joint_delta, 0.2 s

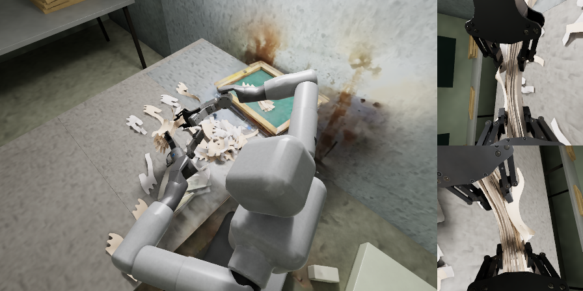R joints -68 105 49 -103 29 -4 11, 536 -241 219, 71 53 -47, 63 -18 75, 29. L joints -81 13 100 -95 -28 45 17, 531 -163 215, 77 -56 -31, -42 -7 -91, 26. Camera 48 234 1023, 27 -48 -84, -87 -49 0

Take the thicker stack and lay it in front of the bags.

R500501500499501501499522 L501500500501500501499474
